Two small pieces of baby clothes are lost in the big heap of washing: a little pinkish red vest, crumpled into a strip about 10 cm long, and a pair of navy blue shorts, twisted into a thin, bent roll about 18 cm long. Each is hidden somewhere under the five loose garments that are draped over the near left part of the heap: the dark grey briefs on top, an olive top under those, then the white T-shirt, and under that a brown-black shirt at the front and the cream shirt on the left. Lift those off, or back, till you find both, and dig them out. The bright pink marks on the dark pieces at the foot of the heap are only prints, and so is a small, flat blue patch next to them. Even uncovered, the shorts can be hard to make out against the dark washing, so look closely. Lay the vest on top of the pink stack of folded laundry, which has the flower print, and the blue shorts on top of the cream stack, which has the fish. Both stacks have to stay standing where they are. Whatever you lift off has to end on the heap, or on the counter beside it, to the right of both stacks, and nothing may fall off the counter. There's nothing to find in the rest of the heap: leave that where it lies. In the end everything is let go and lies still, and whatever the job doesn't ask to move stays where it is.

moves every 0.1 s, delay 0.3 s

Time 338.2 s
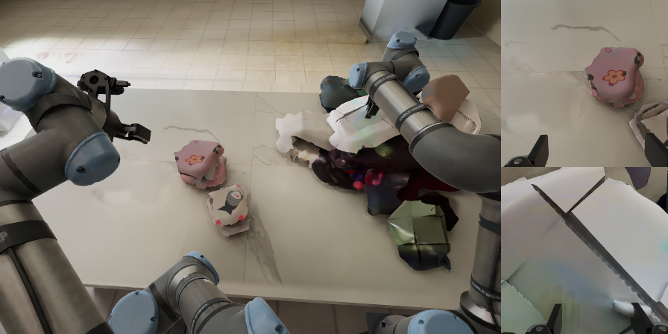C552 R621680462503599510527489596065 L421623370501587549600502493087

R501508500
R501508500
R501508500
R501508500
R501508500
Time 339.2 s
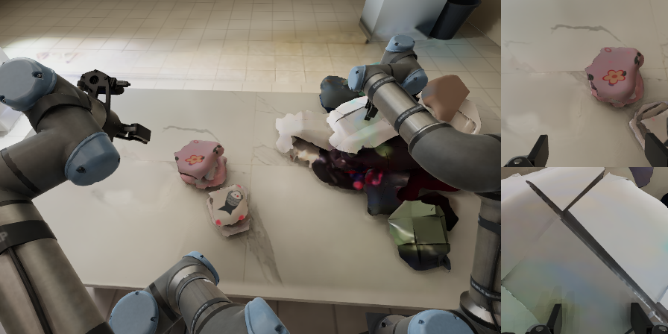C552 R621682463503599511527489596065 L421623370501587549600502493087

R501508500
R501508500
R501508500
R501509500
R501509500
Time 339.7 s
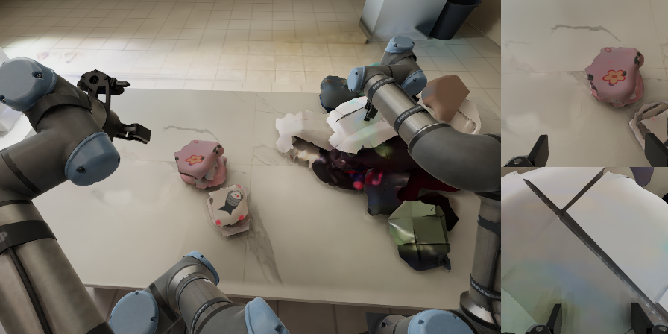C552 R621683463503599511527489596065 L421623370501587549600502493087

R501509500
R501509500
R501509499
R501510499
R501510499
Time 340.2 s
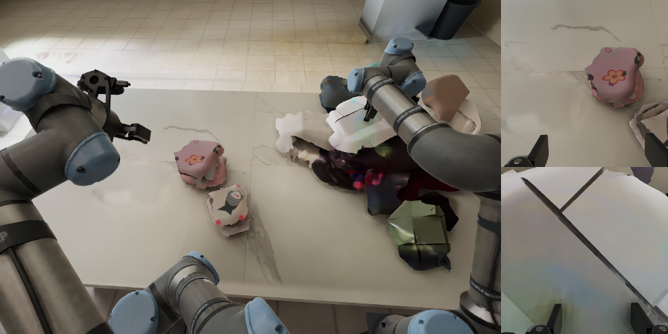C552 R621684463503599511527489596065 L421623370501587549600502493087

R500500500500500500500
R500500500
R500499500
R500498500
R500497500
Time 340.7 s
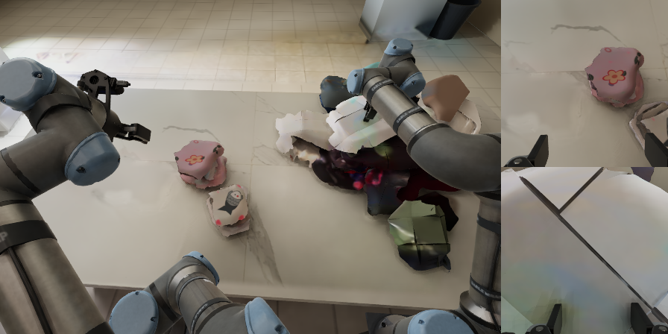C552 R621685464503599511527488596065 L421623370501587549600502493087

R500498500
R500499500500500500460
R500499500500500500460
R500500500500500500460
hold
R500502499500500500460
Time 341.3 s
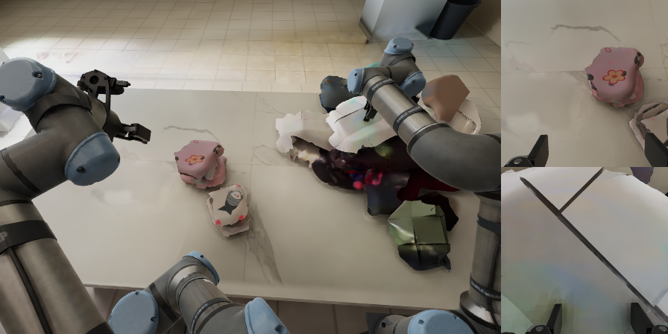C552 R621684464503599511527489596065 L421623370501587549600502493087

R500502499500500500460
R500502499500500500460
hold
R500497499
R500493499
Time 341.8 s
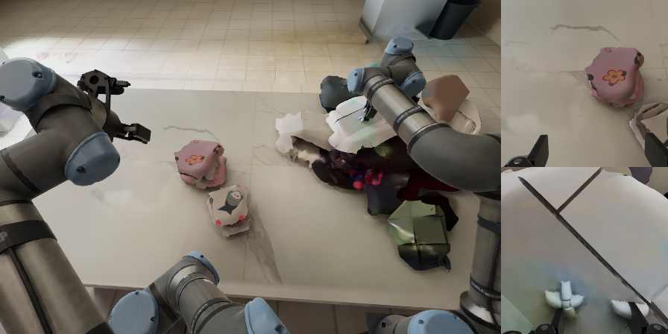C552 R622684464503599511527488596060 L421623370501587549600502493087

R500476499
R500459500
R500436501
R500420501
R500433500
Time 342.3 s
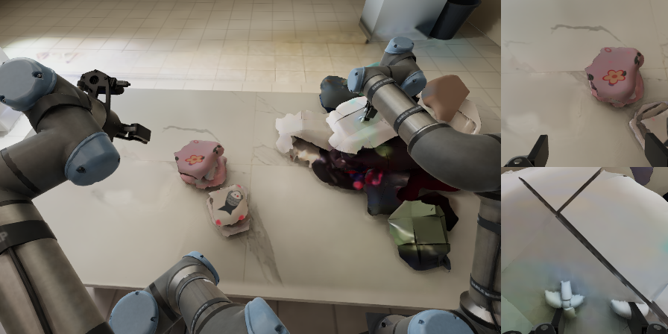C552 R622683463503599511527489596060 L421623370501587549600502493087

R500451500
R500470499
R500484499
R500491500
R500495500
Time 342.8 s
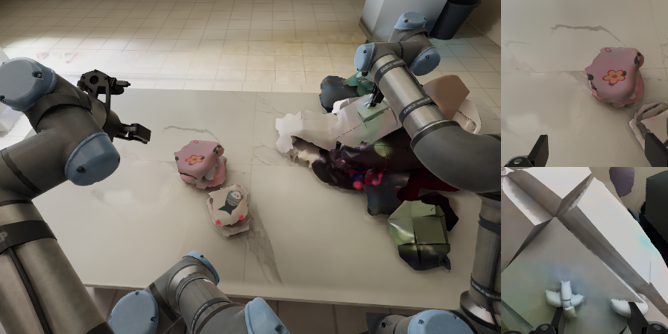C552 R622665464503599511527489596060 L421623370501587549600502493087

R500497500
R500499500500500500460
R500500500500500500460
R500501500500500500461
R500501500500500500467
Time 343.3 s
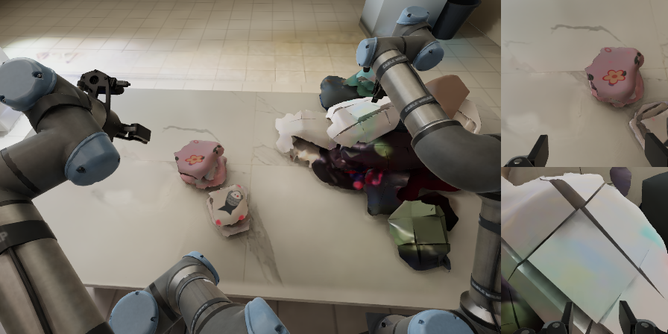C552 R622661463503599511527488596042 L421623370501587549600502493087

R500501500500500500474
R500501500500500500484
hold
hold
hold
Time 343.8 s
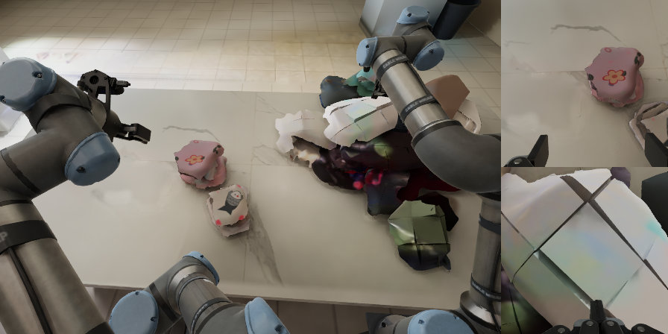C552 R622661463503599511527488596001 L421623370501587549600502493087

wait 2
R497502502498499500514
R493504504496498500511
R487508507493496500532
R481514510490494500532
R478516511489492500540
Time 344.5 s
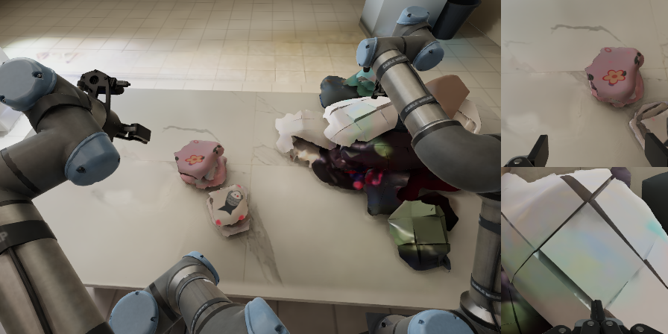C552 R622661464503599511527488596000 L421623370501587549600502493087

R476518512488491499540
R478522510489492499538
R480525509490493499531
R485530506493495500518
R490533504495497500511
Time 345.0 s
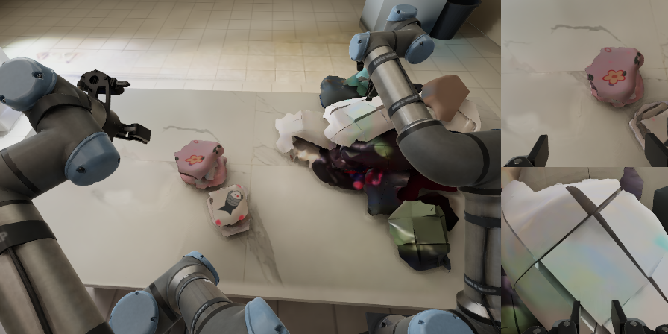C552 R617664467503600502521497598038 L421623370501587549600502493087

R494527502497498500500
R497520501
R498514501
R499509501
R499506501
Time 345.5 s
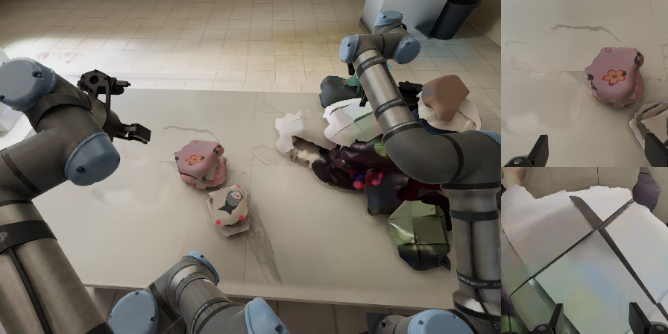C552 R613671468503600496516504599063 L421623370501587549600502493087

R499505500
R499503500
hold
hold
hold
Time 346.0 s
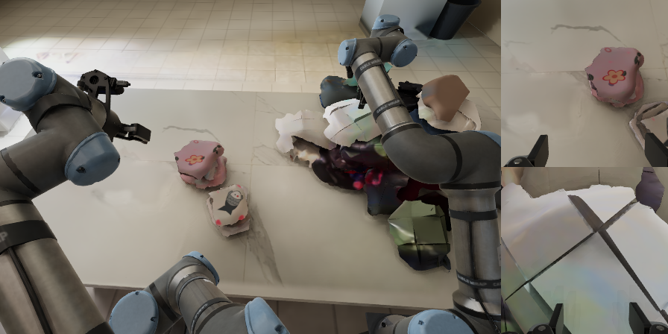C552 R612674469503600495515504599063 L421623370501587549600502493087

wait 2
R500499500
R499500500
R499501500
R498502500
R498503500
R498503500
R498503500
R498502500
R498501500
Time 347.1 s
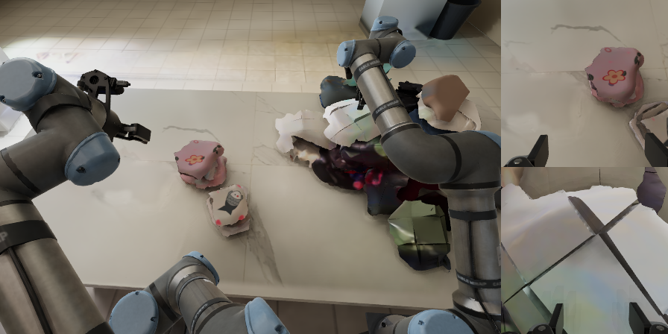C552 R612675469503600495515505599063 L421623370501587549600502493087

hold
R499500500
R500500500
R500501500
R500501500
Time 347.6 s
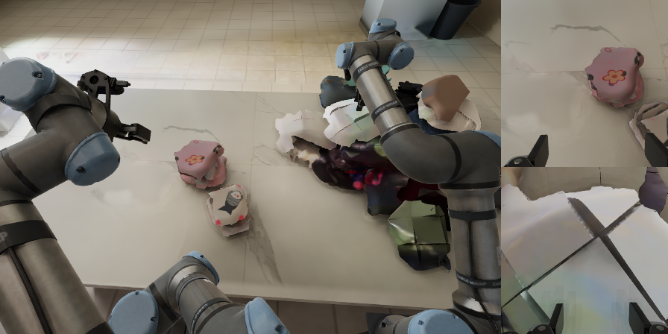C552 R611677469503600494515505599063 L421623370501587549600502493087

R500501500
R500501500
R500501500
R500501499
R500501499
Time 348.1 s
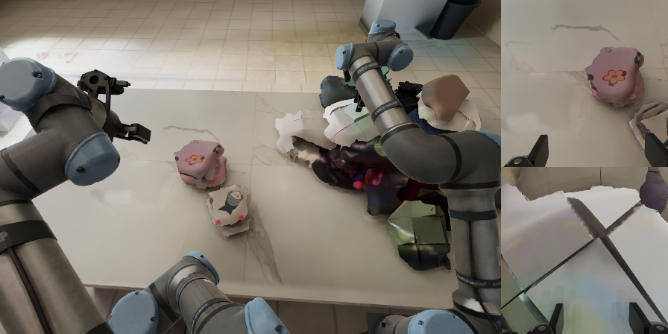C552 R611678469503600494515505599063 L421623370501587549600502493087

R500501499
R500501500
R500501500
R500501500
R500501500
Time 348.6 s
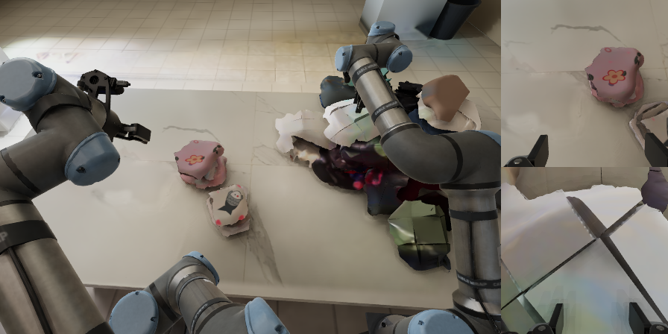C552 R611679468503600494515505599063 L421623370501587549600502493087

R500501500
R500501500
R500501500
R500501500
R500501500
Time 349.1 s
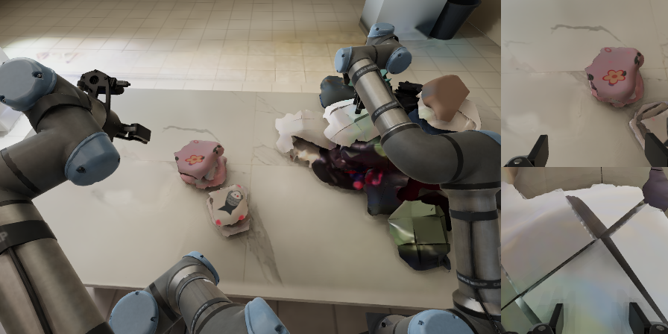C552 R611680468503600494515505599063 L421623370501587549600502493087

R501501500
R501501500
R501501500
R501502499
R501502499
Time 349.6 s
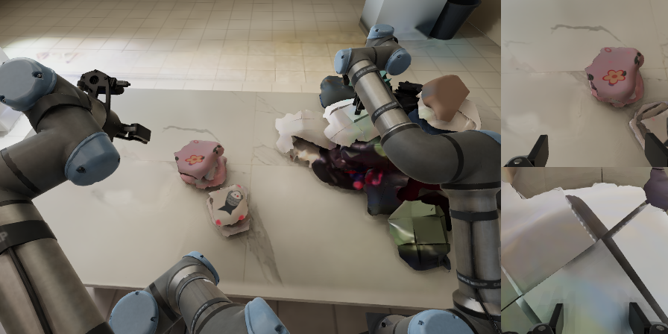C552 R611681468503600494515505599063 L421623370501587549600502493087

R501502499
R501502500
R501501500
R501501500
R501501500
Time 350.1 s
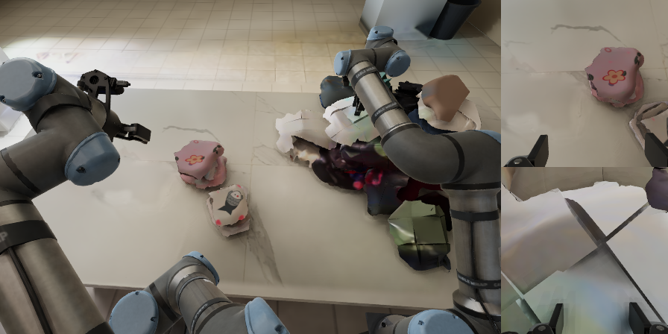C552 R611683468503600494515505599063 L421623370501587549600502493087

R501501500
R501501500
R501502500
R501502500
R501502500
